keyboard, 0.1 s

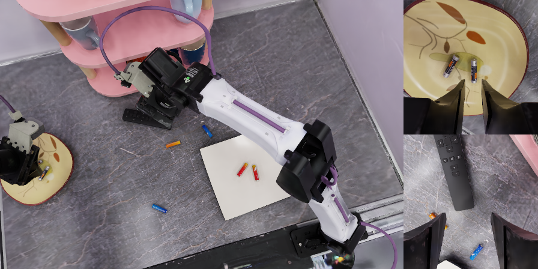R -96 664 260, -48 86 18, 40 3 92, 60. L -440 687 103, 16 94 31, 90 -1 -44, 20. Camera 746, 1 96 28, 100 -1 0

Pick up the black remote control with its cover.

R> a4 f2 q1
